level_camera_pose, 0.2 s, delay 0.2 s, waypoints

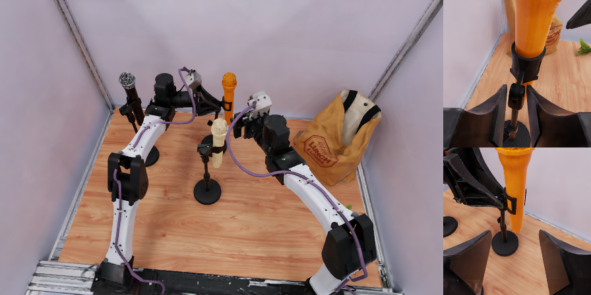R 82 679 578, -43 10 90, 90 -2 44, 66. L -1 725 671, 99 1 12, 12 -4 -99, 25. Camera 1002, 2 83 56, 100 -2 0
R520670394457510590590498544066 L500681418599501512512496401025

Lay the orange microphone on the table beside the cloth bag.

R519664395457503590590499543066 L500680415600501507507497400007
